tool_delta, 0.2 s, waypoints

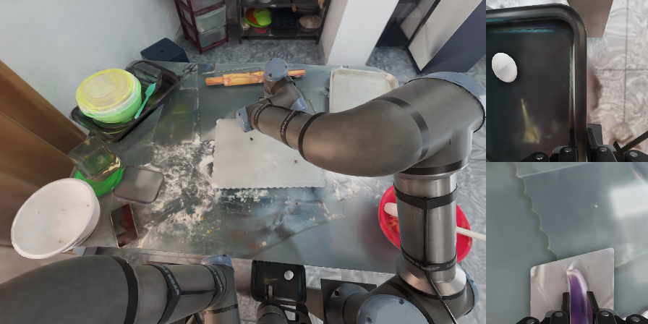R 103 753 665, 7 95 30, 96 1 -27, 19. L 42 818 -74, 2 98 17, -9 17 -98, 12. Camera 773, -4 88 47, 100 5 0

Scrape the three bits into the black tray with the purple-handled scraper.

R480501494501501502481 L500499500500500500488
